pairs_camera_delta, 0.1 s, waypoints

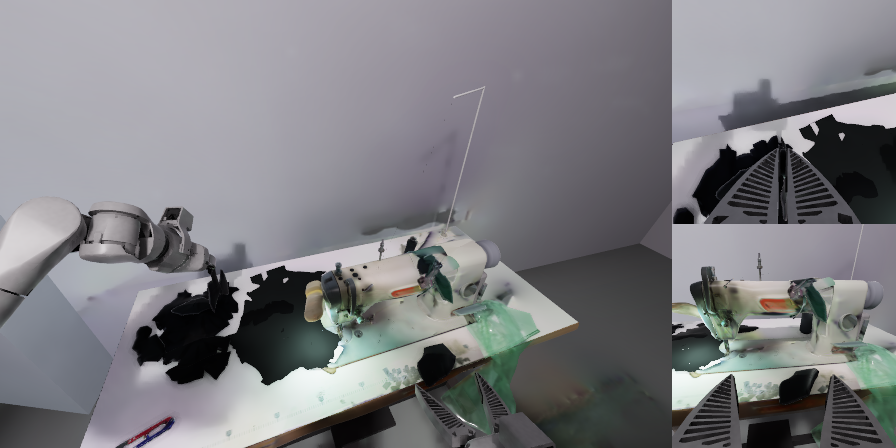R 225 321 539, -17 -21 96, 98 -10 15, 118. L -341 111 730, -2 30 95, 100 -4 3, 8. Base. Camera 667, 0 -84 -54

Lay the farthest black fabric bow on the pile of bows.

R: rotation rx=+0.4 ry=+0.2 rz=+0.0 grip=+2 | L: position x=-36 y=+24 z=+1 rotation rx=+0.5 ry=+1.7 rz=+0.5 grip=-8 | base forward=+0 left=+0 turn_left=+0.0
